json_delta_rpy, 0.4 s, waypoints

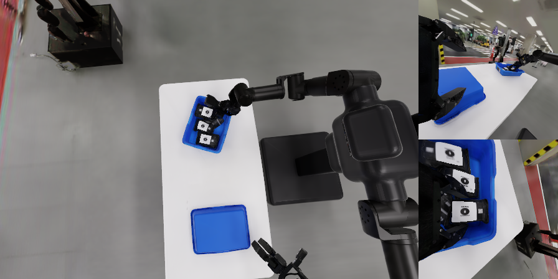R 537 -357 35, 52 -21 -83, -38 -93 0, 80. L 371 345 214, 57 -72 -40, -45 13 -88, 101. Camera 559 103 1282, -2 -23 -97, -100 8 0

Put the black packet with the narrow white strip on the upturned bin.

{"right": {"position": {"x": 0.2, "y": -0.9, "z": -3.8}, "rotation": {"roll": 0.0, "pitch": 0.1, "yaw": 0.1}, "grip": 0.76}, "left": {"position": {"x": -0.1, "y": -0.1, "z": 0.0}, "rotation": {"roll": -0.1, "pitch": 0.2, "yaw": -0.1}}}
